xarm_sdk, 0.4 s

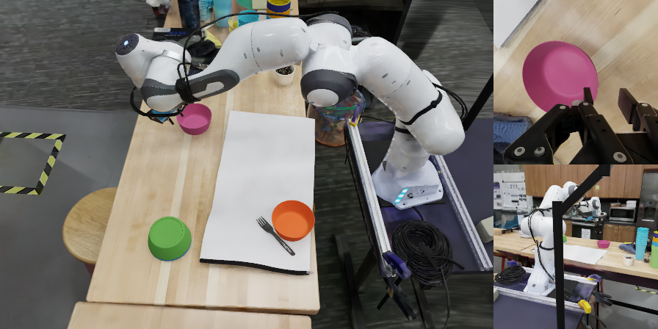R 685 -207 98, -21 -19 -96, 76 59 -28, 36. Camera 515 693 1012, -4 -60 -80, -100 7 0
arm.set_servo_cartesian([684.5, -206.7, 97.5, -163.9, 1.1, 128.0])
arm.set_gripper_position(345)

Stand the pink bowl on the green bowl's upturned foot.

arm.set_servo_cartesian([685.1, -208.9, 98.6, -164.3, 0.2, 130.0])
